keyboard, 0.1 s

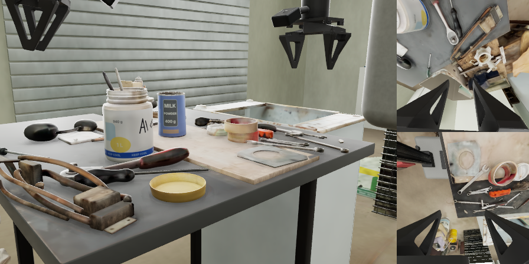R 244 18 758, 0 100 -1, -57 1 82, 89. L -241 -18 524, -19 98 -3, 15 0 -99, 48. Camera 221, 0 22 98, 100 0 0

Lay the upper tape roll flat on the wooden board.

R> x1 L> a1 s1
